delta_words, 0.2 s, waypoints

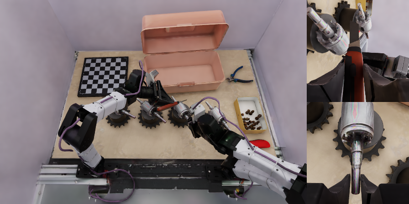R 158 881 341, -38 62 69, 87 -2 50, 16. L 52 807 429, 90 41 11, 42 -91 -1, 31. Camera 977, -2 88 47, 100 3 0

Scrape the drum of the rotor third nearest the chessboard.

R right 0 tipaway 0 close 16 L left 1 down 2 near 2 cw 1 close 31
